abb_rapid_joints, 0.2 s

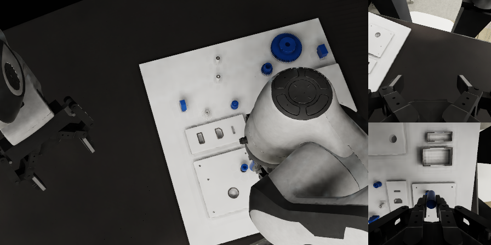R joints 27 -14 -16 -170 -7 158 72, 317 -175 104, 1 2 -100, -99 17 -1, 15. L joints -8 9 -3 -124 -12 106 115, 421 119 189, -46 -12 -88, -26 97 0, 85. Camera 168 33 1017, 28 -13 -95, -42 -91 0
T_ROB_R: MoveAbsJ [26.6,-13.7,-16.5,-170.2,-6.9,157.7,71.8], vmax, fine, tool0;
T_ROB_R: g_MoveTo 14.8;
T_ROB_L: MoveAbsJ [-7.8,8.7,-3.3,-123.9,-12.0,106.4,114.7], vmax, fine, tool0;
T_ROB_L: g_MoveTo 84.9;

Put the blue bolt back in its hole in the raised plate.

T_ROB_R: MoveAbsJ [23.8,-11.5,-22.2,-167.4,-7.6,157.1,62.8], vmax, fine, tool0;
T_ROB_R: g_MoveTo 0.0;
T_ROB_L: g_MoveTo 85.0;
